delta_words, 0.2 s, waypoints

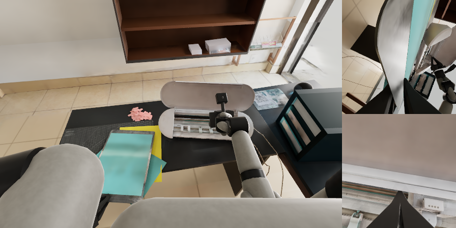R 205 586 537, -6 64 77, 100 -1 8, 0. L -233 648 198, 56 39 73, 3 -89 45, 11. Base. Camera 687, 0 73 69, 100 1 0

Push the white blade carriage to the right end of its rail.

R left 1 down 1 tipaway 0 L close 11 B500500500
